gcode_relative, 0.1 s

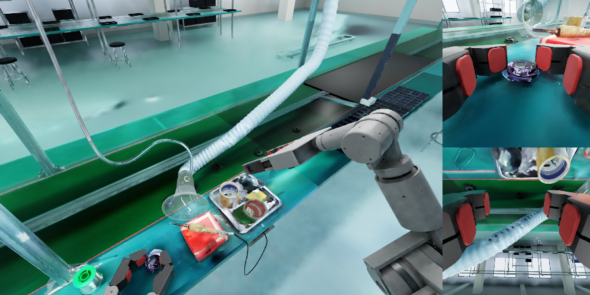R 732 -146 226, 55 39 -74, -59 81 -1, 106. L 472 245 29, 98 -14 -16, -15 -99 -5, 20. Base. Camera 134 -1 789, 77 0 -63, 0 -100 -1

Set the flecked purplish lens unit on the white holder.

T1 G91 G1 X0.0 Y0.0 Z0.0 A0.0 B0.0 C0.0 S105.9
T2 G91 G1 X-0.1 Y-0.1 Z-1.3 A0.0 B0.0 C0.0 S11.0
